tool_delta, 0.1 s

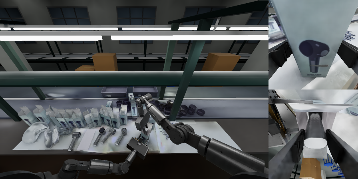R 102 746 482, 23 96 -15, 54 0 84, 35. L 92 832 465, 53 23 82, 84 0 -54, 69. Base. Camera 944, 0 55 84, 100 0 0

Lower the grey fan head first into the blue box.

R500500500500500500524 L500500500500500500497 B500500500
